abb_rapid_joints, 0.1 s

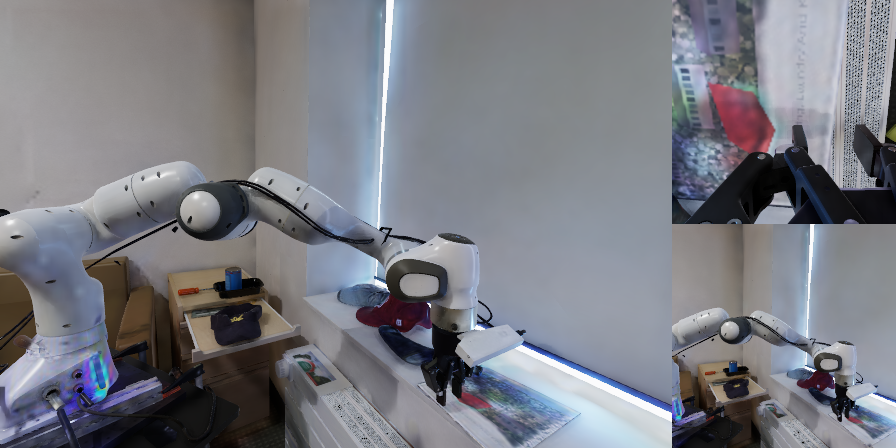R joints -61 67 -7 -52 13 121 -125, 717 358 38, 3 9 -100, -60 -80 -9, 42. Camera 771 -298 476, -45 88 -12, 89 46 2
MoveAbsJ [-60.8,67.1,-7.3,-52.1,12.6,121.4,-124.7], vmax, fine, tool0;
g_MoveTo 42.5;

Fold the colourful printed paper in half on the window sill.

MoveAbsJ [-59.9,67.6,-8.4,-53.2,12.2,123.5,-122.7], vmax, fine, tool0;
g_MoveTo 42.3;
